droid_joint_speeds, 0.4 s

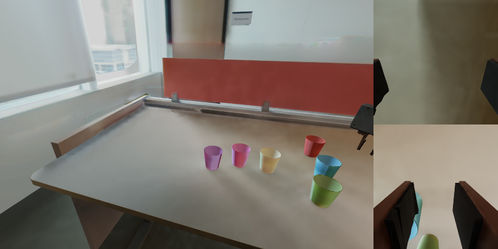R joints 17 30 12 -46 83 111 52, 675 -647 140, 7 6 -100, -81 -59 -9, 29. L joints -63 -91 92 -99 14 50 -20, 439 501 -473, 40 9 -91, 1 -100 -9, 72. Torso joints 232. Base. Head 0 24. Camera 139 -1 481, 91 -1 -42, 0 -100 0

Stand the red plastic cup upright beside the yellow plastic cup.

[0.00, 0.00, 0.00, 0.00, 0.00, 0.00, 0.00, 0.61, 0.00, 0.00, 0.00, 0.00, 0.00, 0.00, 0.00, 0.01, 0.000, 0.051, -0.005, 0.066, 0.00, 0.00]
